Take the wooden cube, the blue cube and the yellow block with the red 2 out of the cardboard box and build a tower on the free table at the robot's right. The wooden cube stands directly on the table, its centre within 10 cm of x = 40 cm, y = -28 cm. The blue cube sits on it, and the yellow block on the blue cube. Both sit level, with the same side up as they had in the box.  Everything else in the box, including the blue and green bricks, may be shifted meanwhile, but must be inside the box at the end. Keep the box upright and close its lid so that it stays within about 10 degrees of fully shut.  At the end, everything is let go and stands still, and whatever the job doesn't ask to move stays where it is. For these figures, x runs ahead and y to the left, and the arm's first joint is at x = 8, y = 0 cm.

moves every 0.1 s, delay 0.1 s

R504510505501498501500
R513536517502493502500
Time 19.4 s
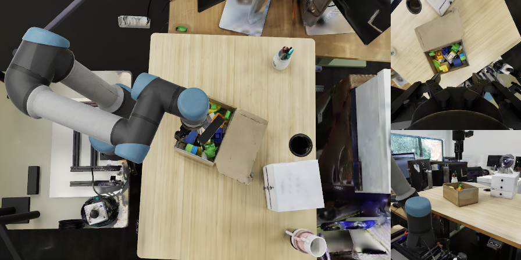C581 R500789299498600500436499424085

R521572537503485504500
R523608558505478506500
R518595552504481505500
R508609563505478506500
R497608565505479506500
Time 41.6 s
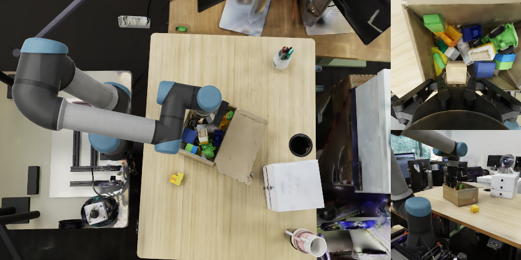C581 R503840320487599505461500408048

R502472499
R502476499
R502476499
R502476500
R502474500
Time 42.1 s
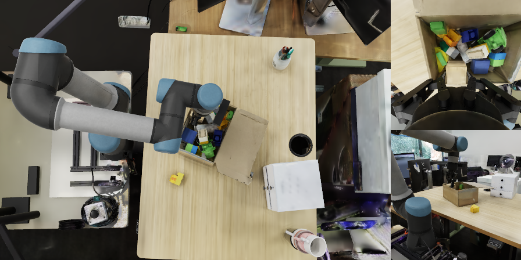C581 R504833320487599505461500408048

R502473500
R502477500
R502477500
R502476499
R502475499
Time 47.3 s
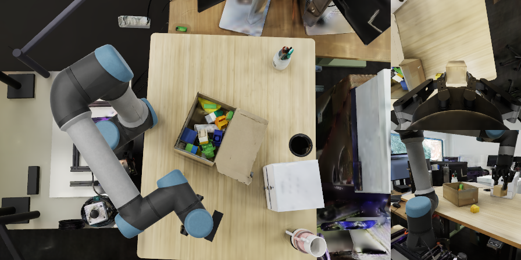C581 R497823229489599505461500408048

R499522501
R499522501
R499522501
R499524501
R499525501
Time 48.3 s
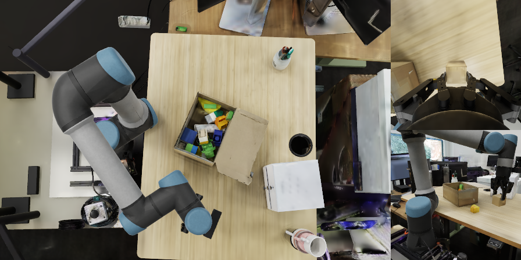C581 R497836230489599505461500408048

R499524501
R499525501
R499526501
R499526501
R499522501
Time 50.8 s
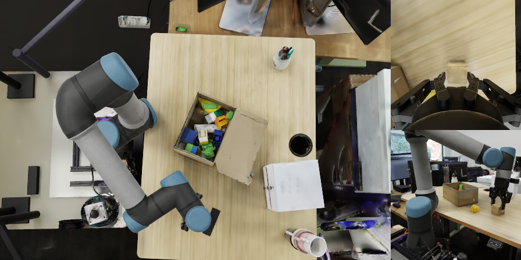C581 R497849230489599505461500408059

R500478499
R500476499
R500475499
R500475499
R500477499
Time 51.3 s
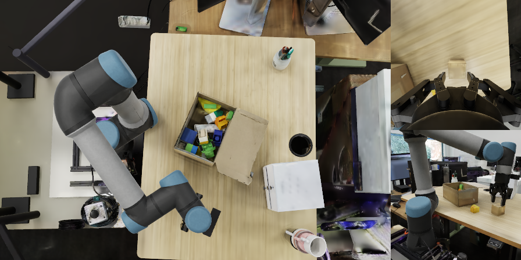C581 R497843230489599505461500408059

R500477499
R500476499
R501475499
R501474499
R501474499
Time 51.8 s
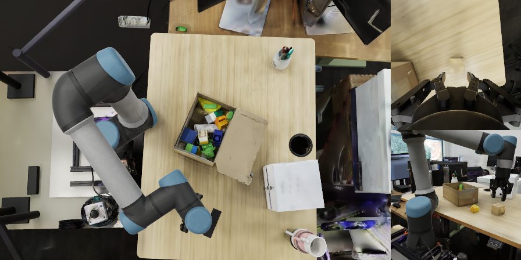C581 R497837230489599505461500408059

R500474499
R500474499
R500477499
R500483499
R500488499
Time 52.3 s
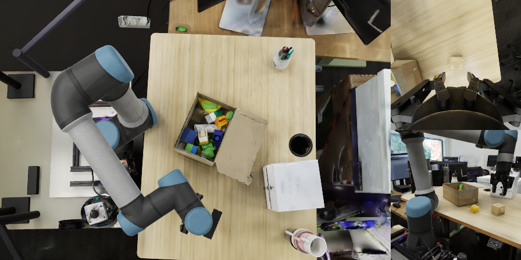C581 R497829230489599505461500408059

R500493499
R500496499
R500498499
hold
hold
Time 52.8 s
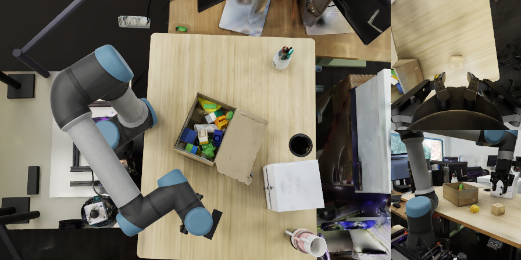C581 R497827230489599505461500408059

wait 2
R502500505
R509500522499500501500
R517499547498500502500
R523499576497500503500
R525499604496500504500
R521500626495500504500
R514500603496500503500
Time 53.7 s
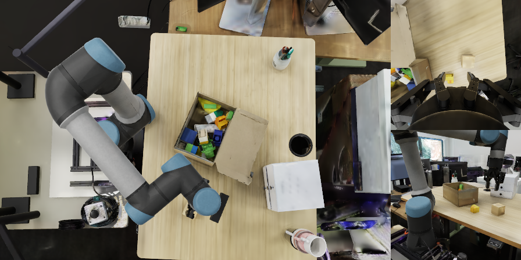C581 R502826246487599503461497408059

R505501610495500503500
R495502612494499503500
R486503617494499503500
R478503613493499502500
R474503598494500501500
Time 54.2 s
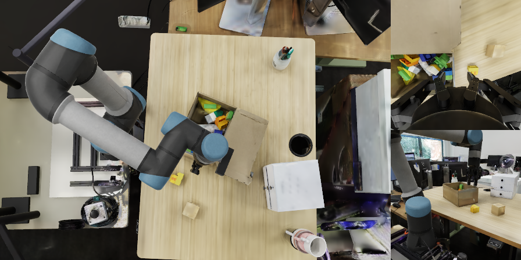C581 R504826280484599497461491408059

R476503574495500501500
R482503548497500501500
R488503528
R493503514
R496502507
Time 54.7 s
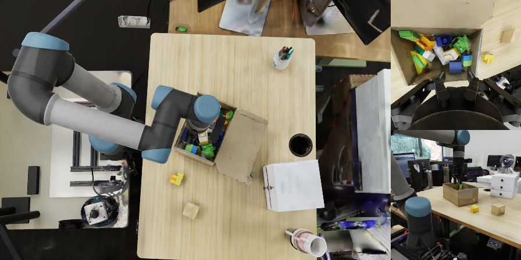C581 R498826301483598493461487409059

R497502504
R498502502
R499502500
hold
hold
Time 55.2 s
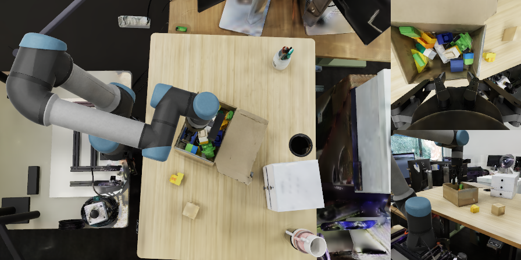C581 R497827302483598492462486409059

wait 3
R500505499
R498511498
R497517498500499500500
R496521497
R495523497
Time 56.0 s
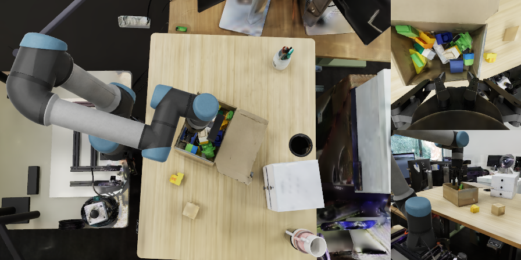C581 R497829302483598492462486409059

R495523497
R496518498
R496518498
R496519498
R496521498
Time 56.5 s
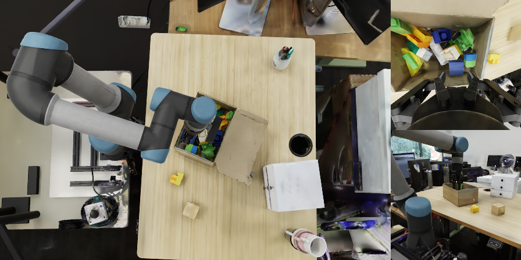C581 R496835301483598492463486408059

R496523498
R496524498
R496524498
R496525499
R496520499
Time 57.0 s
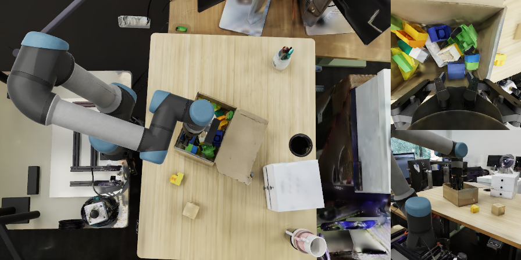C581 R495842300483598492462486408059

R497517499
R497514499
R498509500504500498494
R499506500509501496494
R500503500509501496460
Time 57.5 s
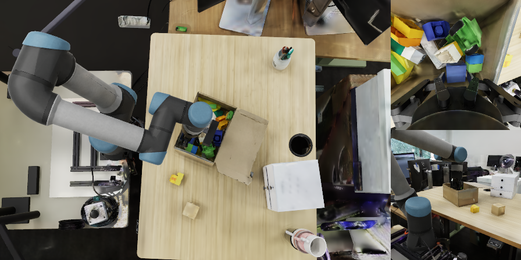C581 R494847300484598493462487408059

R500501501507501497460
R500500501505500498460
R500500501502500499460
R500500501501500499460
R500500501501500500460
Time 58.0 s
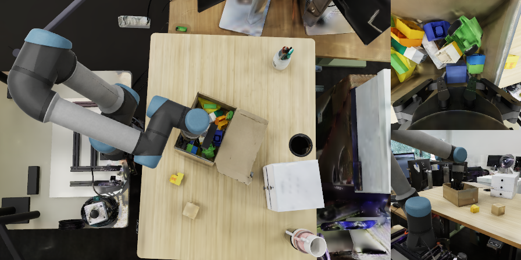C581 R494847300487599499462494408049

R500500501501500500460
hold
hold
hold
hold
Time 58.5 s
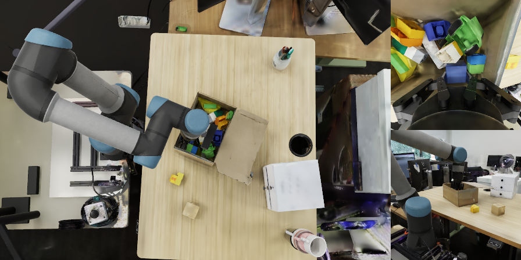C581 R494847300487599500462495408049

R500494500
R501488500
R501482500
R502478500
R502482500
R502481501
R502480501
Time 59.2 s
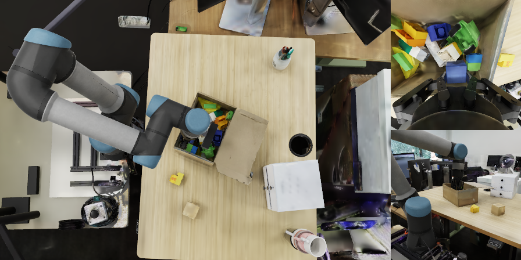C581 R494843300486599501462495408049

R502477501
R502475501
R502480501
R502480501
R502479501
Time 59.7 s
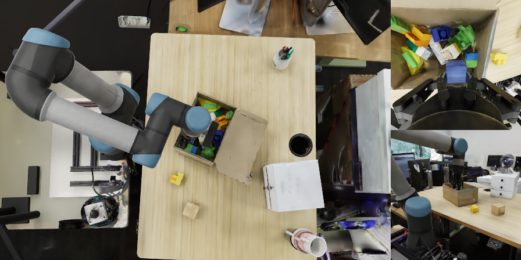C581 R494837300486599501462495408049

R502478500
R502476500
R502475500
R502476500
R502476500
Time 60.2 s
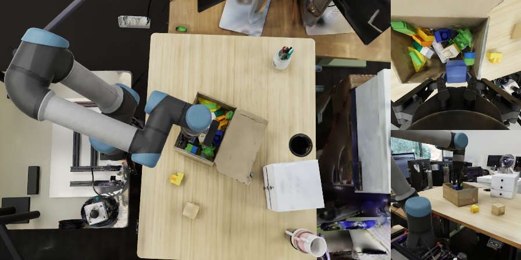C581 R495831300486599501462495408049

R502476500
R502475500
R502474500
R502474500
R502476500
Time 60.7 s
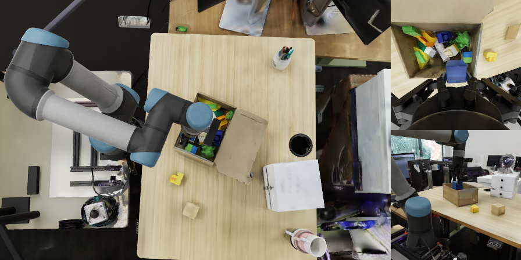C581 R495824300486599501462495408049

R501482500
R501488500
R501493500
R501496500
R501497500
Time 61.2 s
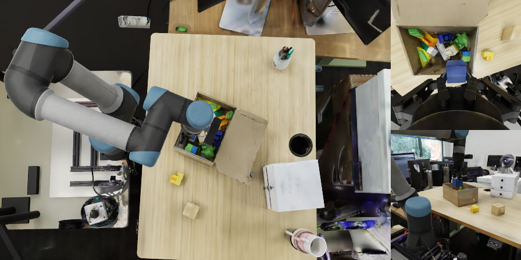C581 R495819300486599501462495408049

hold
hold
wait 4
R503501492
R511500468
R521499434
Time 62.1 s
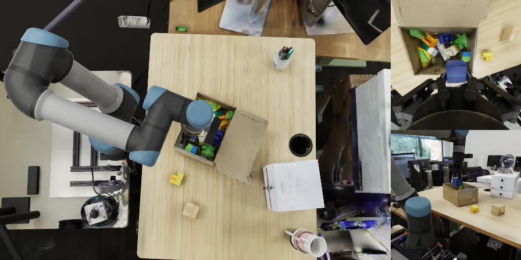C581 R496818300487599500462495408049

R526499394
R522500357
R515500378
R502502363
R497502399
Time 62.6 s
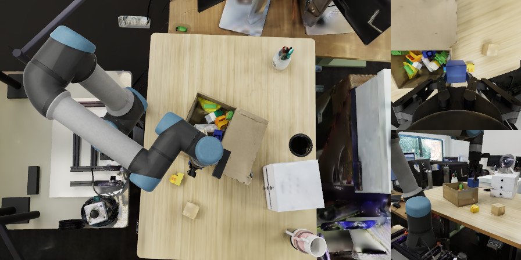C581 R502818271487599500462495408049

R487504389
R479505390
R477505403
R481504428
R486503454
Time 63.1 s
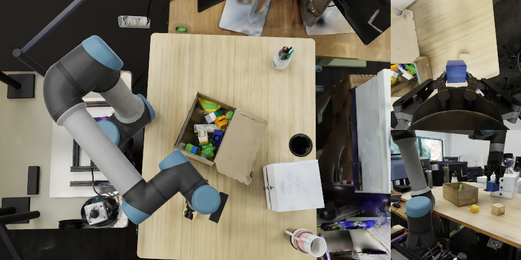C581 R499818239487599500462495408049

R492503475
R496502487
R498502493
R499502496
hold
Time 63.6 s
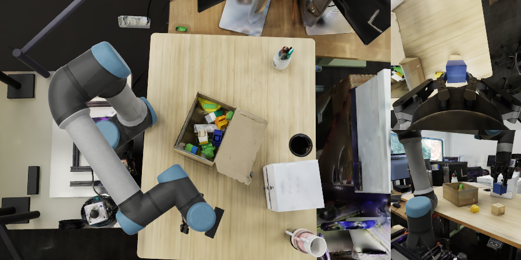C581 R497819230487599500462495408049

hold
hold
R501500502
R501499502
R500499502
R500499502
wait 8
R500507500
R501513500
R501519500
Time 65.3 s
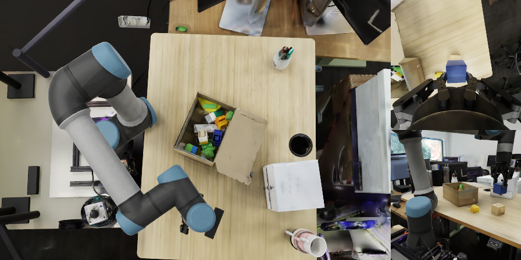C581 R497819230487599500462495408049

R501523500
R501525500
R501521499
R501522499
R501522499
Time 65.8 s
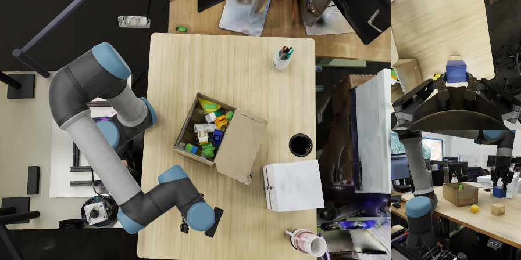C581 R497825230487599500462495408049

R501524499
R501524500
R501524500
R501522500
R500518500
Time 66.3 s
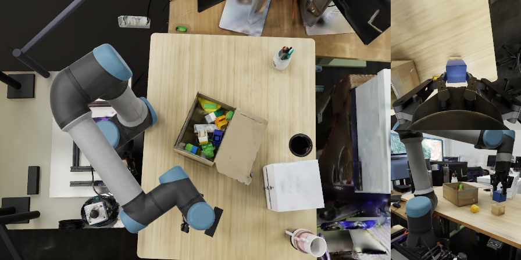C581 R497831230487599500462495408049

R500515500
R500513500
R500512500
R500511500
R500509500500500500517
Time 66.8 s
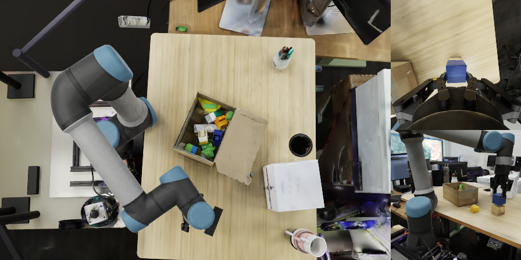C581 R497834230487599500462495408049

R500507500500500500517
R500505499500500500517
R500504499500500500517
R500503500500500500517
R500502500
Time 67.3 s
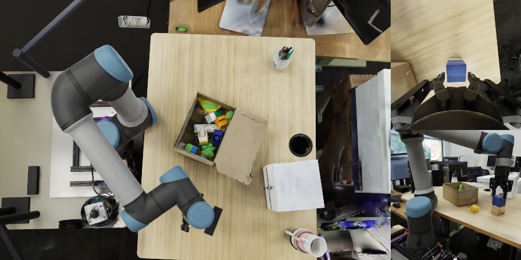C581 R497836230487599500462495408064

hold
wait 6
R500494500
R500488500
R500482500
R501477499
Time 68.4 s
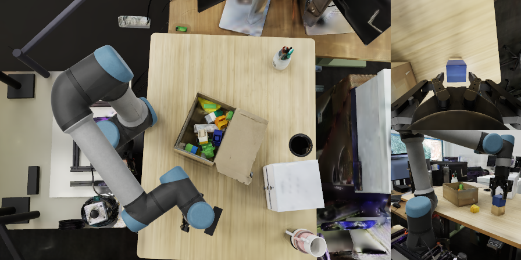C581 R497836230487599500462495408066

R501477499
R501482499
R500487500
R500491500
R500494500
